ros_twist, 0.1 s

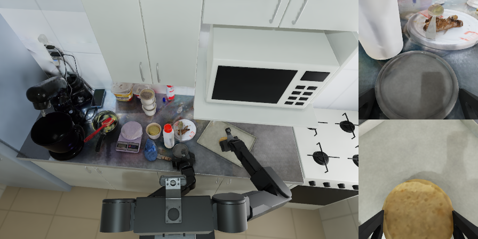R 479 -334 47, 54 17 -82, 30 -95 0, 75. L 421 -43 11, 89 19 -40, 21 -98 0, 99. Camera -117 -19 1274, 54 -1 -84, -3 -100 0

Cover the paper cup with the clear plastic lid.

right_twist: {linear: {x: 0.000, y: 0.000, z: 0.000}, angular: {x: 0.00, y: 0.00, z: 0.00}}
right_gripper: {position: 0.075}
left_twist: {linear: {x: 0.003, y: -0.004, z: -0.001}, angular: {x: 0.00, y: 0.00, z: 0.00}}
left_gripper: {position: 0.092}
